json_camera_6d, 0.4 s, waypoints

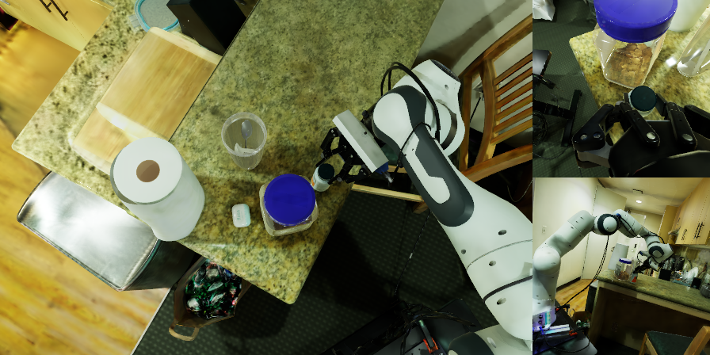R 146 -13 933, -54 54 64, -55 -81 21, 47. Camera 997, 0 -26 -97
{"arm": {"position": [0.146, -0.013, 0.933], "rotation": [-0.636, 0.239, -0.734, -0.550, -0.807, 0.215], "gripper": 0.047}}

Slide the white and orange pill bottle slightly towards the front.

{"arm": {"position": [0.146, -0.010, 0.939], "rotation": [-0.640, 0.240, -0.730, -0.551, -0.806, 0.218], "gripper": 0.062}}
